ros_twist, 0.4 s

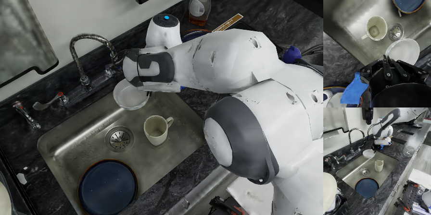R 634 -126 39, 9 14 -99, 59 79 17, 6. Camera 173 177 855, 40 -31 -86, -62 -79 0

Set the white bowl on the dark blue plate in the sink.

twist: {linear: {x: -0.169, y: 0.250, z: -0.038}, angular: {x: 0.03, y: 0.00, z: 0.15}}
gripper: {position: 0.000}
